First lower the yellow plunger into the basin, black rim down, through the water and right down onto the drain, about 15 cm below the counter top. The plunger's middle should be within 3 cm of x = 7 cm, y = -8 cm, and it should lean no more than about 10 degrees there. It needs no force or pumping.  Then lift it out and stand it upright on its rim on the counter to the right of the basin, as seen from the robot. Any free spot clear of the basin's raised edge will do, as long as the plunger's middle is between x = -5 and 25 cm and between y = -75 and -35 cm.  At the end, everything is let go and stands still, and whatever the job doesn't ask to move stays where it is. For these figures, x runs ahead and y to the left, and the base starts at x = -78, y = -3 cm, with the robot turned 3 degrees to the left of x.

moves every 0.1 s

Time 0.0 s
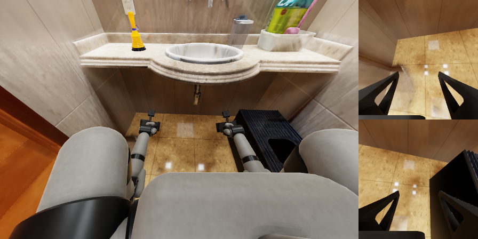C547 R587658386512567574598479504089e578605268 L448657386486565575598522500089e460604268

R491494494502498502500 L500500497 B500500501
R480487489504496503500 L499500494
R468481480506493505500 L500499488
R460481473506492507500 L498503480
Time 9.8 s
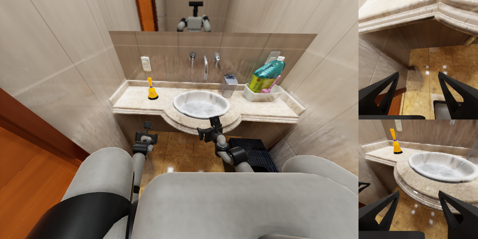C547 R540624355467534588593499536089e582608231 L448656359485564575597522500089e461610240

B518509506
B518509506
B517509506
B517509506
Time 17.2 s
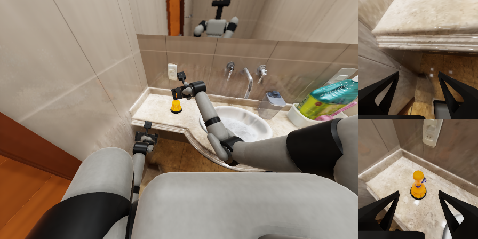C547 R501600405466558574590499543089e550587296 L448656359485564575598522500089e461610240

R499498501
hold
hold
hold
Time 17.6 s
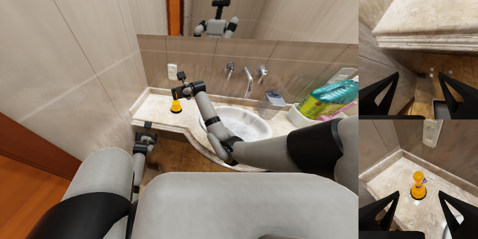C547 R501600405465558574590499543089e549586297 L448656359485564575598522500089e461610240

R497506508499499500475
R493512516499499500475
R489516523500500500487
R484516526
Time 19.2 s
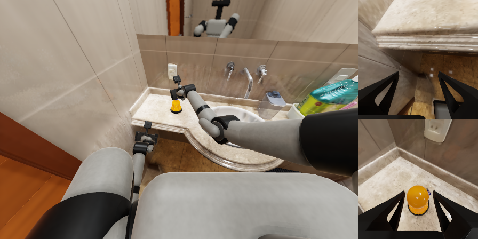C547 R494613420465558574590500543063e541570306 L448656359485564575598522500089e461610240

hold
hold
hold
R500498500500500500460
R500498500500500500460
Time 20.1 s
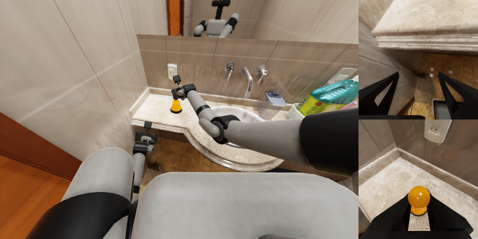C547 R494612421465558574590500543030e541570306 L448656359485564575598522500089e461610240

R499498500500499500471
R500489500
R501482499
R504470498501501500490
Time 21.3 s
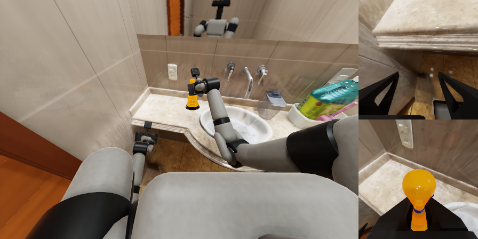C547 R524595406476557579596500529022e555590294 L448656359485564575598522500089e461610240

R557504476500509499490
R557506475499509498490
R556504475499509499490
R555503475499509499490
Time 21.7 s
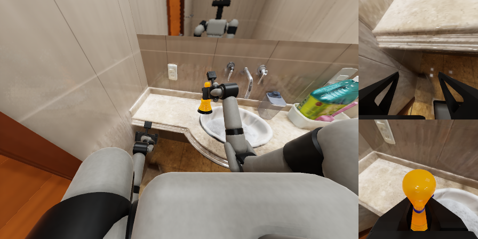C547 R545596397486557581598500517022e563597286 L448656359485564575598522500089e461610240

R554503475499509499490
R552506475499509499490
R552508475499509500490
R548519476499508500490
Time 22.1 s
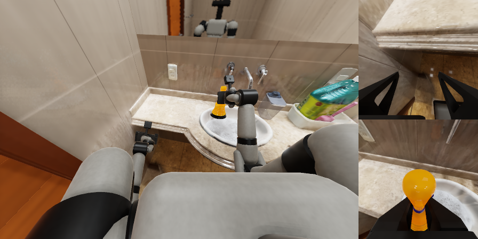C547 R567597388497557582600499504022e568603278 L448656359485564575598522500089e461610240

R545527477499507500490
R537540479499506500490
R535544481499507500490
R530548483499506500490
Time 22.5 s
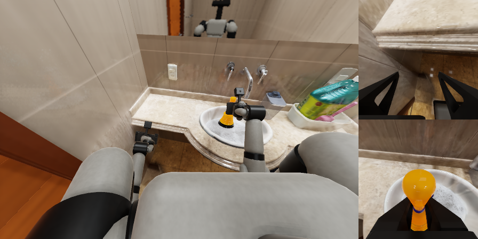C547 R582611381504557582600499495022e570608266 L448656359485564575598522500089e461610240

R531549484499506500490
R530552485498506500490
R531552487498507500490
R527544500499505499490
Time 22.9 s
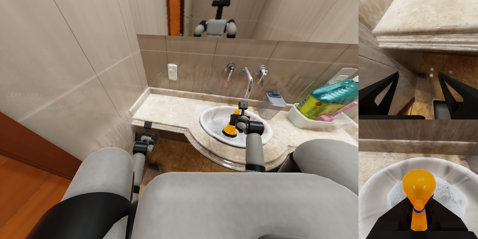C547 R593631377511558581599499487022e570610259 L448656359485564575598522500089e461610240

R524538511499504499490
R517527516
R514516518501502500490
R508510512
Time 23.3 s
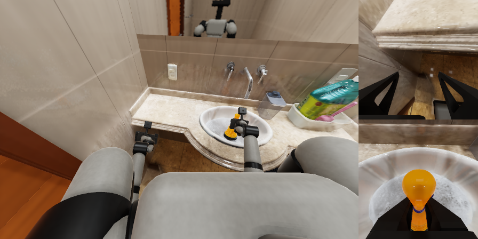C547 R599642381514559580599499484022e570609262 L448656359485564575598522500089e461610240

R504509506
R502505502
R501501501
R501497502
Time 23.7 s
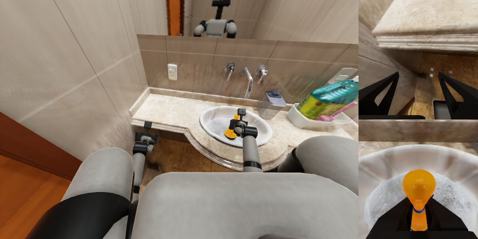C547 R600645382514559580599499483022e570609263 L448656359485564575598522500089e461610240

R501497502
R502497502
R502497501
R501498501
R501498500
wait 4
R501500503
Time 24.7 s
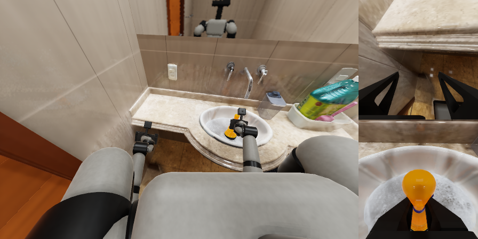C547 R600645383514558580599499483022e570609263 L448656359485564575598522500089e461610240

R501502505
R501501505
R500500505501500500490
R501501506
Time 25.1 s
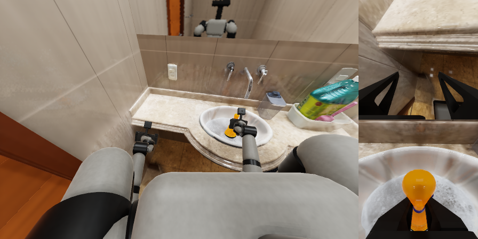C547 R601646385514558580599499483022e570608265 L448656359485564575598522500089e461610240

R501502505
R501501506501500500490
R501500507
R501501506
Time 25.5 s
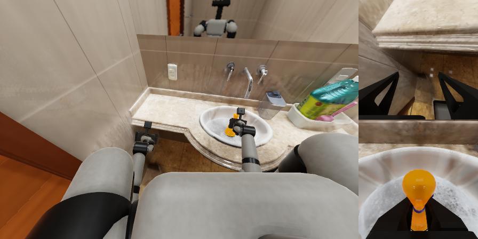C547 R601647387514557581599499483022e570608267 L448656359485564575598522500089e461610240

R501502506501500500490
R501502507
R501502505
R501501506
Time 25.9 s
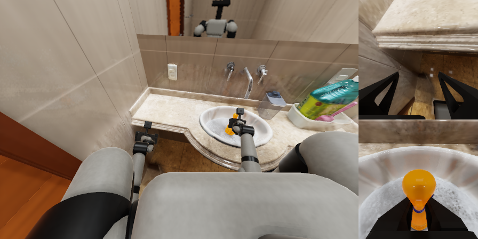C547 R602649389514556581599499483022e570607269 L448656359485564575598522500089e461610240

R502500507501500500490
R501500506
R501501506501500500490
R501502507
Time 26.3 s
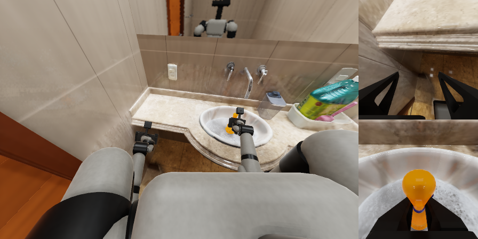C547 R602650391514555582599499483022e570606271 L448656359485564575598522500089e461610240

R500502506
R501500506501500499490
R501501506
R501502505
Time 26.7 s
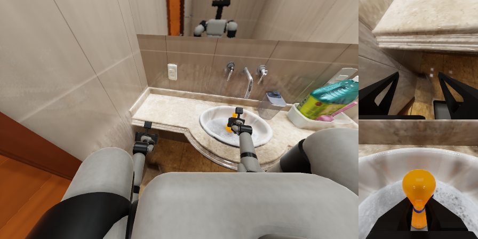C547 R602651394515555583599499483022e570605274 L448656359485564575598522500089e461610240

R501502505501501500490
R501502506
R501503504
R501503502
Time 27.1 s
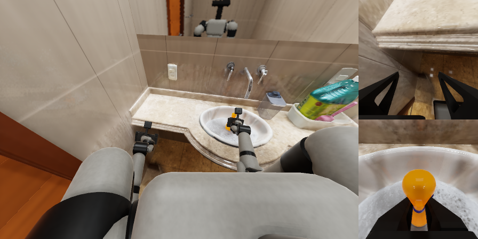C547 R602653395515554583599499483022e570604276 L448656359485564575598522500089e461610240

R502502502
R501504501
R501504500
R501504500
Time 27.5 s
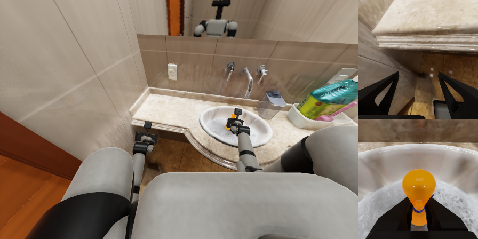C547 R603654396515554583599499483022e570603277 L448656359485564575598522500089e461610240

R501503500
R500500500
R500500500
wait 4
R500500499500500500534
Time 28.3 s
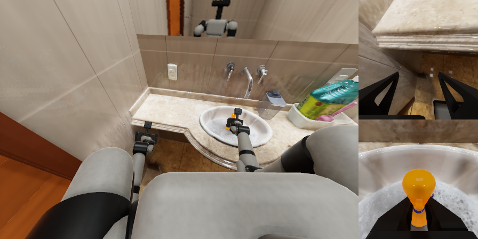C547 R603654396515553583599499483024e570603277 L448656359485564575598522500089e461610240

R499500500500500500534
R500500499500500500530
R500500500500500500510
R500499500
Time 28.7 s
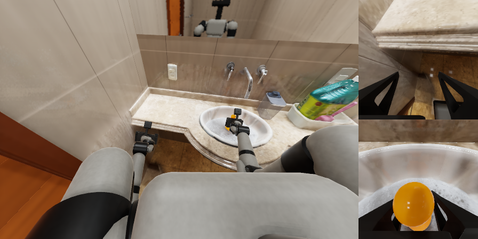C547 R602655396515553583599499483055e570603277 L448656359485564575598522500089e461610240

hold
hold
R499496496
R498494491
R498493486498500501500
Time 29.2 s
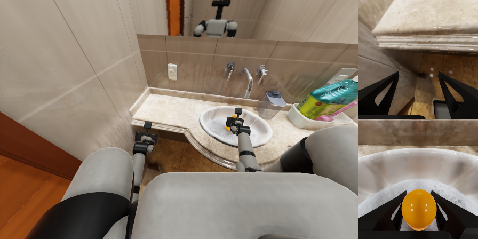C547 R603652395515553584598499483055e570604275 L448656359485564575598522500089e461610240

R497496481497500501500
R496495481497499501500
R496494481
R496495481497500500500
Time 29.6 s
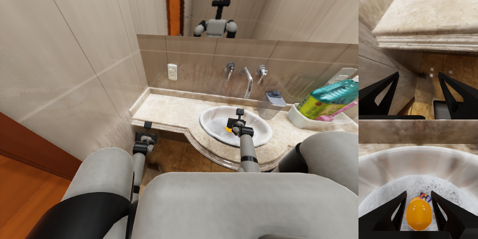C547 R601649389515555582599499483055e569607268 L448656359485564575598522500089e461610240

R496495482
R497496484
R499497486498500500500
R498500491
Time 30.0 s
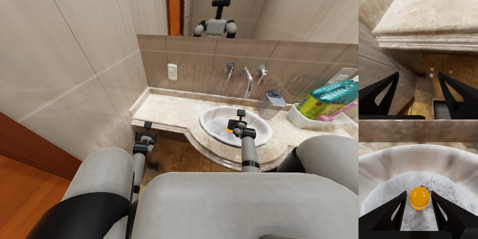C547 R601648384514557581599499483055e569609264 L448656359485564575598522500089e461610240

R499500496
R499500498
R499500498
R500500498
R500500498
R500499498
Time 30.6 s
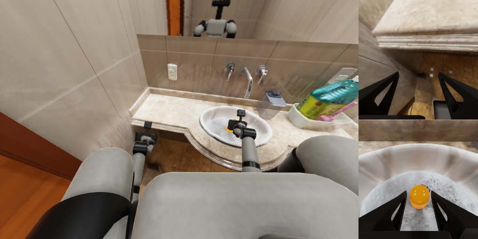C547 R600648383514557581599499483055e569609263 L448656359485564575598522500089e461610240

hold
hold
hold
hold
R500499500500500500460
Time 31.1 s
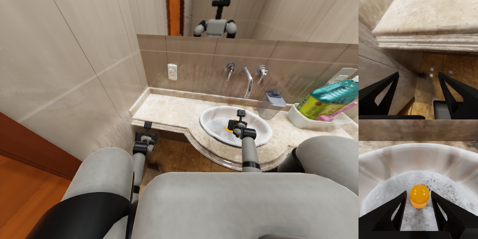C547 R600648383514557581599499483055e569609263 L448656359485564575598522500089e461610240

R500499500500500500460
R500499500500500500460
R500499500500500500470
R500499500500500500471
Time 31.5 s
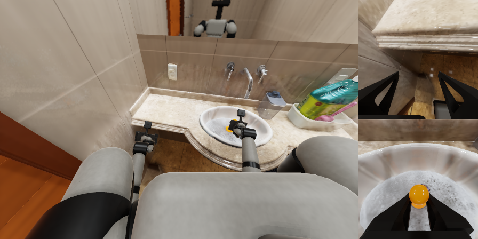C547 R600648383514557581599499483030e569609263 L448656359485564575598522500089e461610240

R500499500500500500471
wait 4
R500489498
R499478496
R501467488500501500490
R503463481501502500490
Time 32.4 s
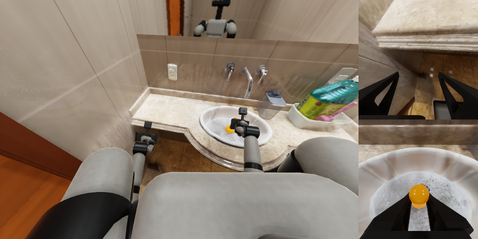C547 R599640380514558580599500483030e569610261 L448656359485564575598522500089e461610240

R513457479501504500490
R523456478500506500490
R531450488500506499490
R531446499501506499490
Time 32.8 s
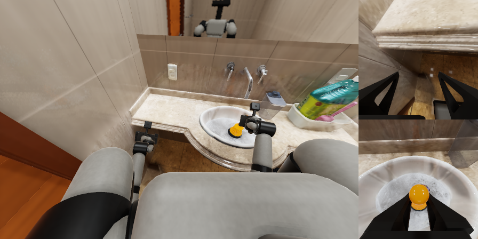C547 R606627372519560578597500477030e570610258 L448656359485564575598522500089e461610240

R534443504502506499490
R532440506503505499490
R537445504503506500490
R540450502502506500490
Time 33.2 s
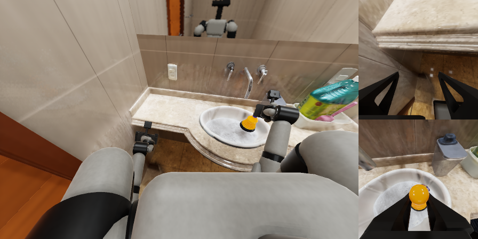C547 R620608372527559576594499467030e576606268 L448656359485564575598522500089e461610240

R547462498502508500490
R551474496501508500490
R555488492501509500490
R556493491501509500490
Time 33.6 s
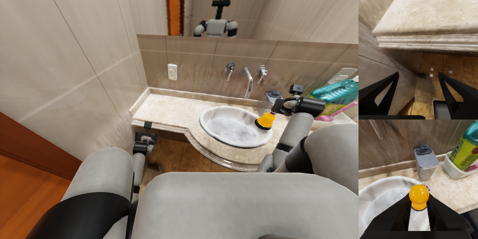C547 R641599370536559572590499456030e583600274 L448656359485564575598522500089e461610240

R556495491501509500490
R557494491501508500490
R558491491502509499490e522481507
R559491491502509499490
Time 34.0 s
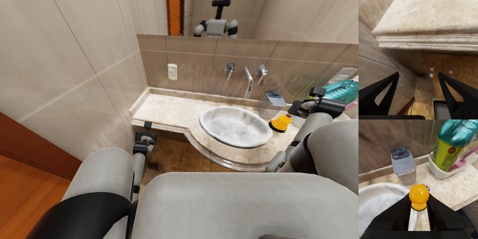C547 R665600365545559567583500444030e591594277 L448656359485564575598522500089e461610240

R555495491501509499490
R554497490501509499490
R538508494501506499490
R526518495501504499490
